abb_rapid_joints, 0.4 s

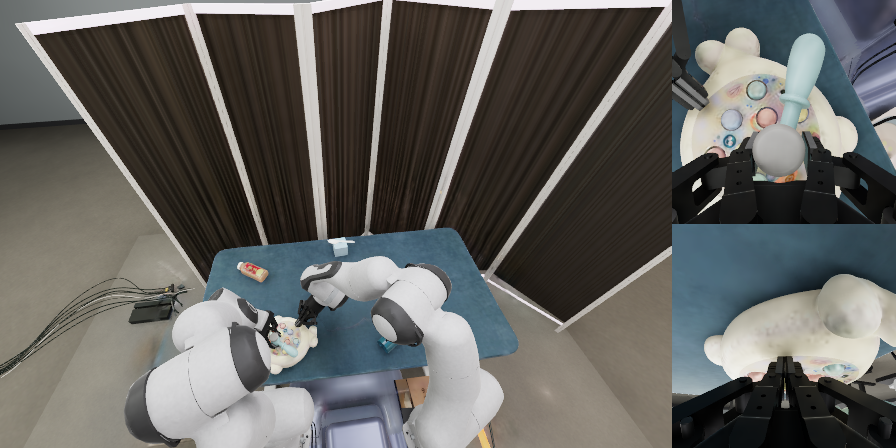R joints 32 27 10 -122 67 136 1, 357 218 71, -34 62 -71, -88 -47 0, 1. L joints 6 -13 19 -165 -24 134 106, 280 303 97, -9 -43 -90, -96 29 -4, 35. Camera -122 47 1149, 70 0 -72, -2 -100 -2
T_ROB_R: MoveAbsJ [31.7,26.9,10.0,-122.3,67.5,136.5,0.8], vmax, fine, tool0;
T_ROB_R: g_MoveTo 1.3;
T_ROB_L: MoveAbsJ [6.0,-12.9,18.8,-164.8,-24.2,134.2,105.9], vmax, fine, tool0;
T_ROB_L: g_MoveTo 35.1;

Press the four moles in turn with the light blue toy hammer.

T_ROB_R: MoveAbsJ [31.8,27.8,10.0,-121.8,67.6,137.0,0.5], vmax, fine, tool0;
T_ROB_R: g_MoveTo 0.3;
T_ROB_L: MoveAbsJ [5.4,-11.1,19.1,-164.6,-26.0,135.5,107.6], vmax, fine, tool0;
T_ROB_L: g_MoveTo 15.0;
